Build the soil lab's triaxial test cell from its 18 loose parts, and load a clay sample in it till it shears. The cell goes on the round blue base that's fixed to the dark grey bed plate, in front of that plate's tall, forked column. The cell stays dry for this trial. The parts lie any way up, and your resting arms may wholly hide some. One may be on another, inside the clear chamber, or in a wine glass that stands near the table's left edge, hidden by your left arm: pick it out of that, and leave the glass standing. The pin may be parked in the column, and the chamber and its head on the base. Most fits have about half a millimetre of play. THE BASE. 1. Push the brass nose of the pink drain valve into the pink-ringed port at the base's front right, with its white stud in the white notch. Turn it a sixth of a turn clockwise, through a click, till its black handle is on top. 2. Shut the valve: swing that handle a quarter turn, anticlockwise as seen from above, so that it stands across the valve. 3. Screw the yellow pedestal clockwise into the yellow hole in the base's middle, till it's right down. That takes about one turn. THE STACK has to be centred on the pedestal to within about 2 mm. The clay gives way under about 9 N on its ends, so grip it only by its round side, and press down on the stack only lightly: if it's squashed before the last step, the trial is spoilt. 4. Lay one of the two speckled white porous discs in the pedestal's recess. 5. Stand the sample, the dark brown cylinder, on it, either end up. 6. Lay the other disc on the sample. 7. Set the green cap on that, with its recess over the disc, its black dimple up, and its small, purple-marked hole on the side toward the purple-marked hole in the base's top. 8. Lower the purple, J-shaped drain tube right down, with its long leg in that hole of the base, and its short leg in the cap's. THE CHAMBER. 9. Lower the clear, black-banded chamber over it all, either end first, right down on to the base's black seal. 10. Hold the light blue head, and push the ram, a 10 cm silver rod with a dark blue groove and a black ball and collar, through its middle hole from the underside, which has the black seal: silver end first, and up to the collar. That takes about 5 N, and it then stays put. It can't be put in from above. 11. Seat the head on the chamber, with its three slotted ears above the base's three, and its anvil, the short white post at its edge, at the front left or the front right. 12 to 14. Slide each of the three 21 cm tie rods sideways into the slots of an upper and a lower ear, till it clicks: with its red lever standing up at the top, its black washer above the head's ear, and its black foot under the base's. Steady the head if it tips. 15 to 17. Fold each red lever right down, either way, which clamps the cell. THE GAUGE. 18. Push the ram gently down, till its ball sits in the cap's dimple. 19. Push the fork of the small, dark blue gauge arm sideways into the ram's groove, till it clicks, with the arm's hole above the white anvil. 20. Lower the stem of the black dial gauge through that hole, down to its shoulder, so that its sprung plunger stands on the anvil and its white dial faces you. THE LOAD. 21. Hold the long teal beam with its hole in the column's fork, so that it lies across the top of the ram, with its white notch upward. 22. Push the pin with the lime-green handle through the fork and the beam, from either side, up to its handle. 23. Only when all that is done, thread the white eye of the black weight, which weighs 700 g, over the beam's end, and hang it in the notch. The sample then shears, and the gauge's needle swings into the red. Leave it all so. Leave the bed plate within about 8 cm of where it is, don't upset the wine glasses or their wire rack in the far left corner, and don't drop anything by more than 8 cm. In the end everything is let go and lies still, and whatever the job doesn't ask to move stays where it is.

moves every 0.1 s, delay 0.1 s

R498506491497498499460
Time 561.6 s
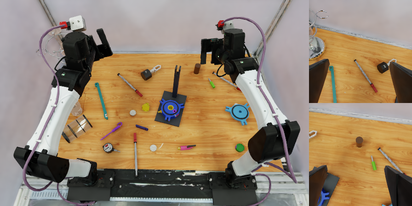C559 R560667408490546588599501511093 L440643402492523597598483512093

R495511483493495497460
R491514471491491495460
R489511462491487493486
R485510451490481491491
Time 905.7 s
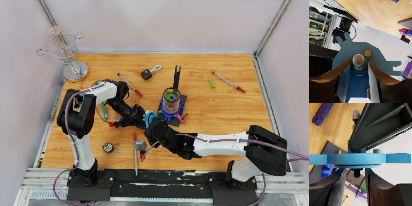C559 R497710349444553563466415541030 L489716348568558456529535589026

R503498500 L501501502
R502499499 L500502502
L499503502
L499503502
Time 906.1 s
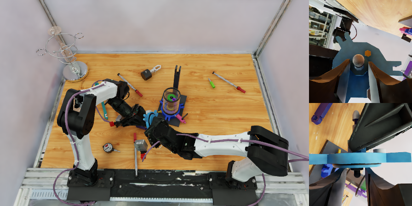C559 R497709349444553563466415541030 L490715348568558456529534589026

L499503502
L499503502
L499503502
L499503502
L499502501
L499502500
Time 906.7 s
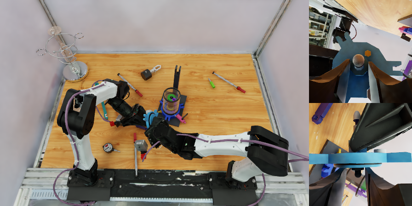C559 R497710349444553563466415541030 L490715349569558456529533590026

L499502499
L499502499
L499502499
L499502499
L499502499
L499502499
L499502499
L499502499
L499502499
L499502499
L499502499
L499502499
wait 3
R507503497499500497500
R514505493498501494500
R525502490498502493500
R534498487497504493500
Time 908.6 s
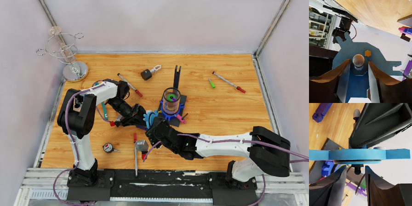C559 R500709348444554563465416541030 L490715349569558456529533590026

R544494485496507495500 L499497495501501498490
R550490484494511497500 L499493491503503497490
R556492486489518501500 L499485485507506493490
R559495488484524503500 L499476481512509490490
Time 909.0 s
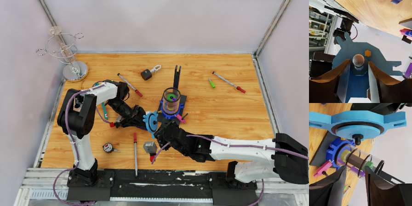C559 R511702343446555564469417545030 L490716347568558455531533589026

R556502489478529506500 L500466480520514484490
R550504489473531509500 L501459481527517480490
R545499492473534512500 L503457487533521476490
R543496495473537515500 L506458491536523474490
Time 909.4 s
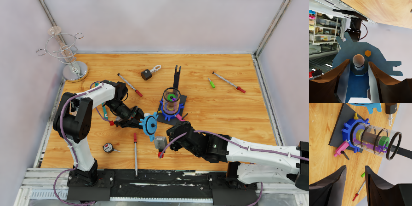C559 R524701340456563564490426567030 L488710343569558457545512588026

R542496495474538516500 L507459497538525473490
R540497494474538517500 L510458503541525472490
R539497494475538517500 L510457506543525471490
R537496494476538518500 L510458506543525472490
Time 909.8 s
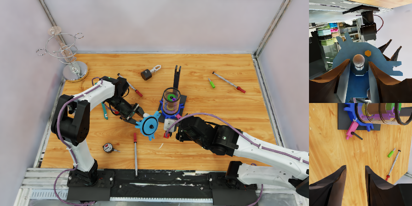C559 R536699340468571563527444578030 L490703343571557459563474573026

R536496495477538519500 L511459507543526472490
R534496495478538520500 L511459508543526472490
R533495496479537520500 L512461509543526472490
R531495496480536521500 L512464510542525473490
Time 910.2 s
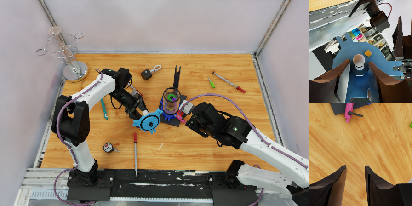C559 R547697341477577559565466569030 L492695347574556464567438540026

R531493497481535521500 L512468511542525474490
R530493498482534522500 L513469513542525474490
R530493499485528519500 L514471514542525475490
R530493501488523516500 L515471515542525475490
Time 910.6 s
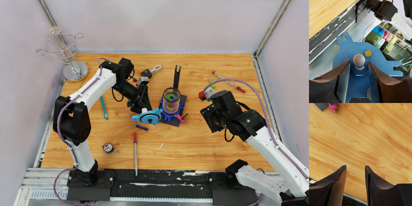C559 R559695342484581556590490542030 L495688351577555467557418498026

R527493502492515512500 L516471516543525474490
R524491505496510509500 L516471516543525474490
R519490508500506505500 L517471518544525474490
R517490511502504501500 L518471518544525475490
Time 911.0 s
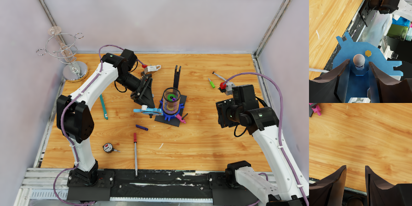C559 R569694344486582555597501524030 L498683356580552469537418456026

R509491509 L519471520545524474490
R504492508 L520471520546524474490
R500493507 L521471522547524474490
R500494506 L524470526549523474490
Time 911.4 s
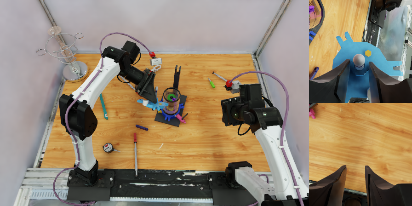C559 R572694345487582556597500522030 L502678362583548471510438422026

R500495506 L527469530550523473490
R500495506 L529469533551522473490
R500496505 L533474537548520475490
R500497503 L536479539545517478490
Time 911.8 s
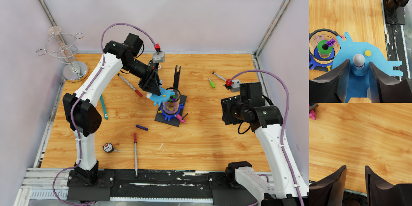C559 R572693346487582556597500523030 L507674370586544474485473405026

L537489535535512483490
L537496532527508487490
L532500522518505490490
L526502516513503491490
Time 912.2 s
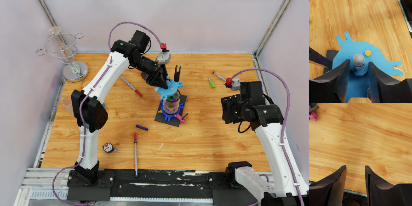C559 R572692346487581557597500523030 L516678377587542474475494403026

L517500507509502493490
L510500498504502495490
L507492497504502495490
L507483499506502494490
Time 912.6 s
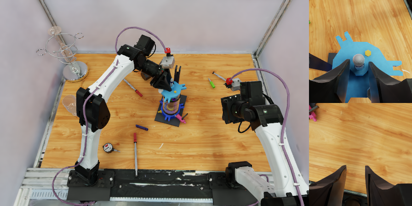C559 R572692346487581557597500523030 L518685377586542473473493404026

L507479500507502494490
L507479501507502494490
L507479501507502494490
L507479501507501494490
L507479501507501494490
L506481501506501494490
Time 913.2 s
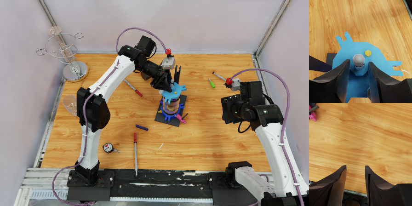C559 R572692346487581557597500523030 L519684377587542473472495404026

L503482501505501495490
L501483500504500496490
L500486499502500497490
L499492498
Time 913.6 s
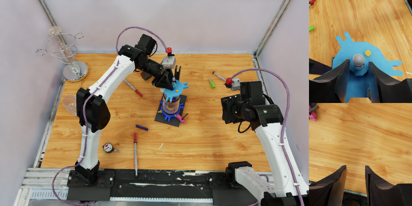C559 R572692346487581557597500523030 L520680378588540475472501404026

L499498499
L499505500
L499507501
L499507501
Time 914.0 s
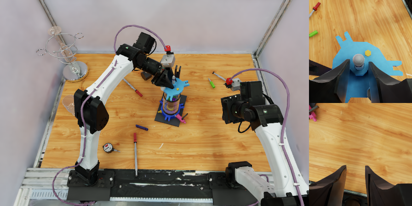C559 R572692346487581556597500523030 L520678377589538475472502404026

L499507501
L500507501
L500507500
L500507500
L500506501
L500506501
L500506500
L500506500
L500506501
L500508502500500501490
L501510502501500500490
L500515504
L499516507502499501490
L500513508503499499490
L502512508504500499490
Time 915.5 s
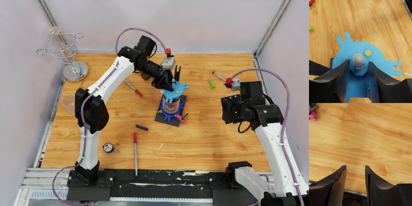C559 R572692346487581556597500523030 L520683377588539474471499404026

L501515507504500499490
L501514506504500499490
L500515504503500500490
L498513502502500500490
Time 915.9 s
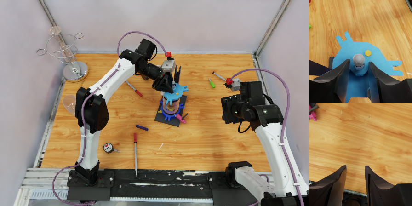C559 R572692346487581556597500523030 L520688377588539473472497404026

L499507503
L499504504504500499490
L500500504504500499490
L500499504505500499490
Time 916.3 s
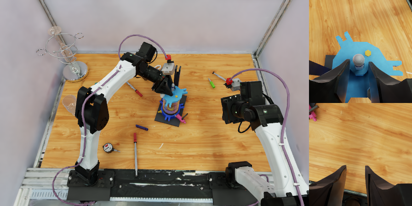C559 R572692346487581556597500523030 L520691377588540472472496404026

L499499504504500499490
L499499504504500499490
L499498504504500499490
L499498504504500499490
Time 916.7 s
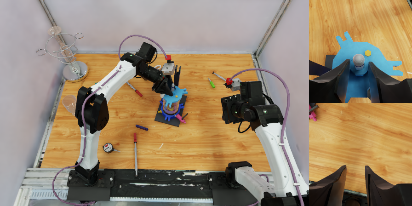C559 R572692346487581556597500523030 L520691377588540473472496404026

L499498503504500499490
L499499503503500499490
L499498502
L498498501
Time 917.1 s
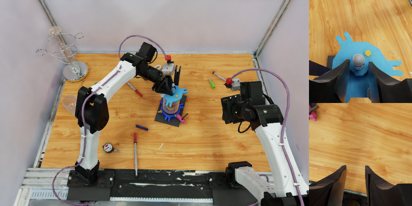C559 R572692346487581556597500523030 L520691377588539473471499404026

L498498501
L498497500
L499496500
L499496500
L499496500
L499496500
L499497500
L499497500
L499497500
L500497500
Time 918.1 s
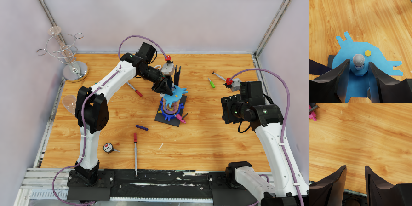C559 R572692346487581556597500523030 L520691377588539473471500404026

L500498500
hold
hold
hold
hold
L500499500
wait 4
L500502500
L500505500
L500507501499500501490
L500510501
L500510501
L500509501
L500509501
L500509501
L500509501
L500509501
L500509501
L500509501
L500508501
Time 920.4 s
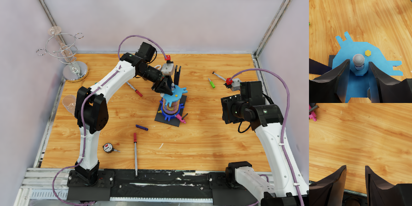C559 R572692346487581556597500523030 L520691377588540474471500404026

L501507501
L501507501
L501506501
L501506501
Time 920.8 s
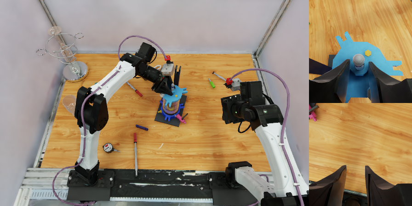C559 R572692346487581556597500523030 L520692378588540474471500404026

L501505501
L501504500
L500503500
L500503500
L500503500
L500503500
L500503500
L500503500
L500503500
L500503500
L500503500
L500503500
R498499504500503504500 L500503500
R496498507500506507500 L500503500
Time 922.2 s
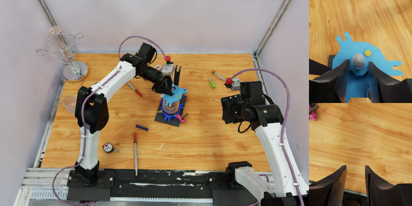C559 R572692346487581556597500523030 L520692378588539473471500404026

R497499514498512511500 L500503500
R498499520497517515500 L500503500
R502500527495525518500 L500503500
R505499531494531520500 L499503500
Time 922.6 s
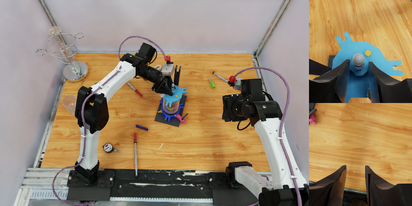C559 R573695349488585552599510507030 L520692378588539473471500404026

R508500532492535520500 L499502500
R509502532490538521500 L499502500
R511504531489540520500 L499503500
R511505529488542519500 L499502500
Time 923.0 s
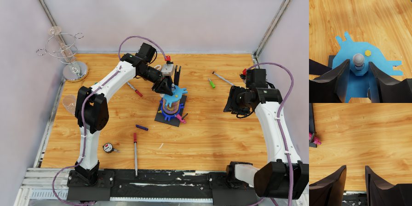C559 R578698358492589545592524469030 L520692378588539473471500404026

R511506528488543518500 L499502500
R511506527487543517500 L499502500
R513507527487544516500 L500502500
R514508527487544515500 L499503500
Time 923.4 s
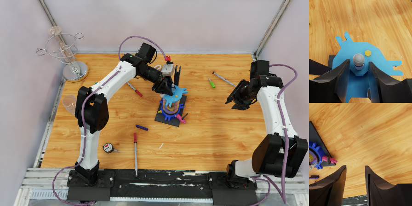C559 R582701367494593536567530432030 L520692378588539473471500404026

R514508528487545514500 L499502500
R513508528488545513500 L500502500
R513509529488545512500 L500502500
R515510528487545512500 L499502500
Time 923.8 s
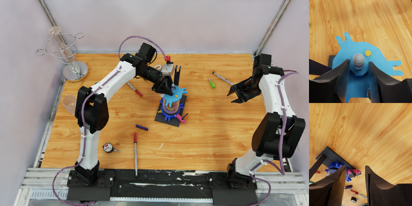C559 R586705377494596527530527409030 L520692378588539473471500404026

R516511528487545511500 L499502500
R517512529487545510500 L499502500
R516513528486545509500 L500502500
R515514528486544509500 L499502500
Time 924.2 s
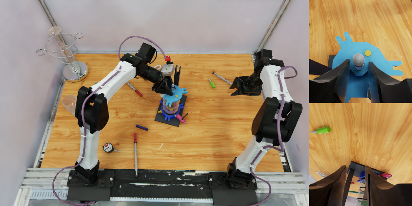C559 R591709388493598519489518402030 L520692378588539473471500404026

R516516528486543508500 L499502500
R517518528485542508500 L499502500
R517520529485539507500 L499502500
R517522531486536506500 L499503500
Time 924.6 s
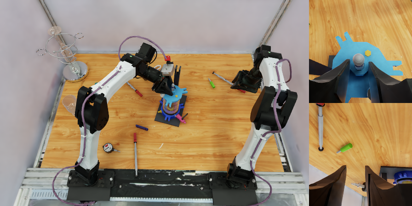C559 R597714401492599513452507413030 L520692378588539473471500404026

R516525530488528505500 L500502500
R515528529490522504500 L499502500
R514527527495513502500 L499502500
R512526527499507500500 L499503500
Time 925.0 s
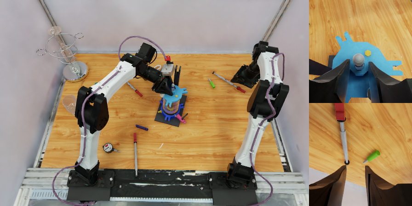C559 R602723415491599510434501425030 L520692378588539473471500404026

R507520515499503500500 L499502500
R504514509 L499502500
R502507502 L499503500
R501502500 L499502500
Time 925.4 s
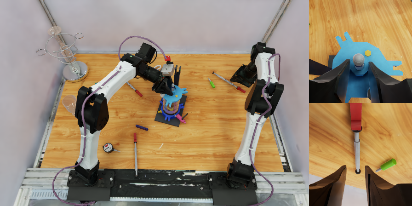C559 R604729419491599509432501426030 L520692378588539473471500404026

L499503500
L500503500
R500501498 L500502500
R500501498 L499502500
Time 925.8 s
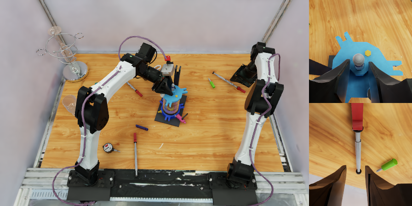C559 R604728420491599510432501427030 L520692378588539473471500404026

R500502498 L499502500
R500501498 L499502500
R500501497 L499503500
R500500497 L499502500
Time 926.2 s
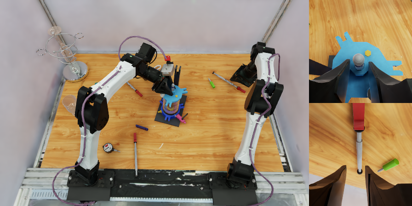C559 R604729420491599510432501427030 L520692378588539473471500404026

R500500497 L499503500
R500500497 L499503500
L499502500
L499502500
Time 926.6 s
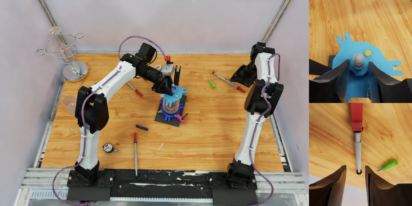C559 R604729419491599509432501427030 L520692378588539473471500404026

L499503500
R498497508505499503500 L499502500
R495494517511499506500 L499502500
R492494519513499508500 L499502500
R489495517514498510500 L499503500
R489495507509498508500 L499503500
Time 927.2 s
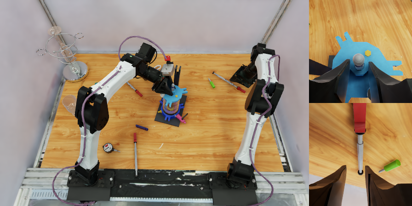C559 R604732421487598512431500428030 L520692378588539473471500404026

R491491500505499505500 L499503500
R495483501506499502500 L499503500
R496478503506499501500 L499503500
R496477505507499501500 L499502500
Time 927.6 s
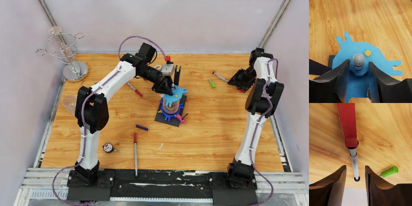C559 R602736419484598510431496428030 L520692378588539473471500404026

R497477506507499501500 L499502500
R497478507507499501500 L499502500
R497478506507499501500 L499502500
R497480506506499501500 L499502500
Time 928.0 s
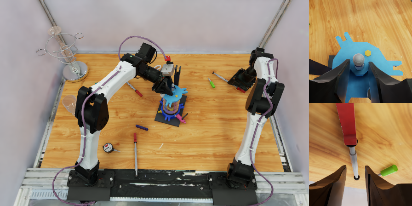C559 R602733419484598512431498428030 L520692378588539473471500404026

R497486504505499501500 L499502500
R498496502 L500503500
R499504500 L499502500
R499507499 L499503500
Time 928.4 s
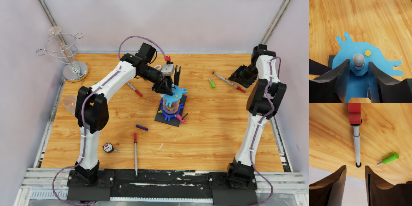C559 R602728421483597518431501427030 L520692378588539473471500404026

R500505499 L499502500
R500505499 L499503500
R500505499 L499502500
R500505499 L499502500
R501505499 L500502500
R500504499 L500503500
R500504499 L499503500
R500504499 L499502500
R501504499 L499502500
R500504499 L499502500
R500504499 L499503500
R500504499 L499502500
R500504499 L499502500
R500504499 L500503500
R500503499 L499503500
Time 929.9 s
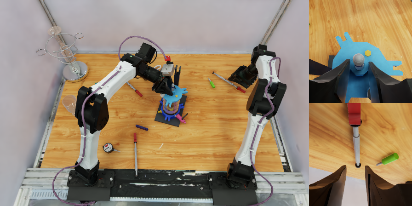C559 R601729421483597518432501427030 L520692378588539473471500404026

R500502499 L499502500
L499502500
L500502500
L499502500
R498508506501500499500 L499503500
R496515512503500499500 L499502500
R495523512503500499500 L499502500
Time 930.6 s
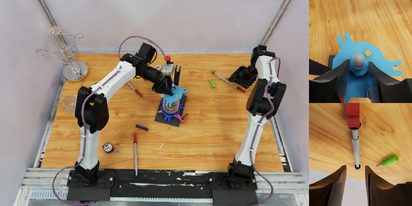C559 R602730421483597518432501427030 L520692378588539473471500404026

R492527511 L499502500
R492523507501500500500 L499503500
R492517506500500500500 L499502500
R492508506 L499502500
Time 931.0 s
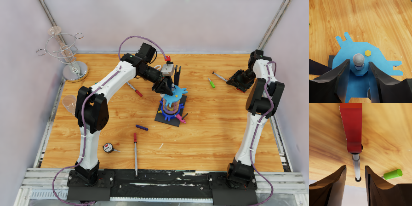C559 R602739421482597517432500427030 L520692378588539473471500404026

R492503506 L499502500
R493500505 L499502500
R494498505 L499503500
R494499505 L499502500
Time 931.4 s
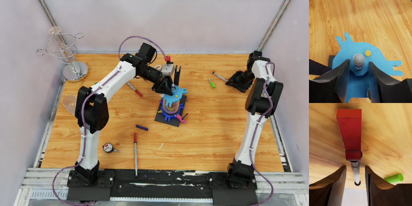C559 R601740422482597516432500427030 L520692378588539473471500404026

R494499505 L499503500
R494499504 L499502500
R496499503 L499502500
R499499502 L499503500
L499502500
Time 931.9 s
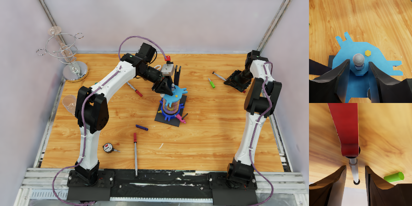C559 R599740423482597517432500427030 L520692378588539473471500404026

R502499500 L499502500
L499502500
L499503500
R501499500500500500470 L499502500
R500499500500500500470 L500502500
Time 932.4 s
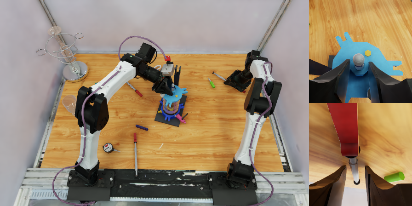C559 R599740423482597517432500427020 L520692378588539473471500404026

R500499500500500500481 L499503500
R500499500500500500491 L499502500
R500499500500500500491 L499503500
R500499500500500500491 L499502500
L499503500
L499503500
L499503500
L499502500
L500502500
L500502500
L499503500
L499502500
R497496495498499501491 L499502500
R494493489496498503491 L499502500
R495480497503495502491 L499503500
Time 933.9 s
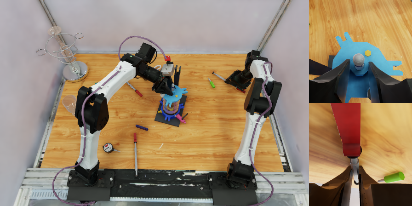C559 R599740422482597516432500427010 L520692378588539473471500404026

R497468506510492501491 L499503500
R493457502517484501491 L499502500
R487447496522477501491 L499503500
R483442486528469500491 L499502500
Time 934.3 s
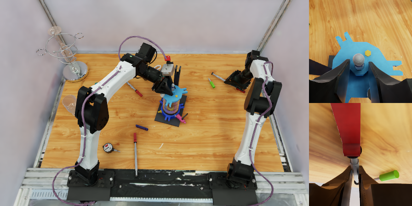C559 R596738420479596518439501421010 L520692378588539473471500404026

R482441482532463499491 L499503500
R484449480534460498491 L500502500
R484458480535458498491 L499502500
R483465479536458497491 L499502500
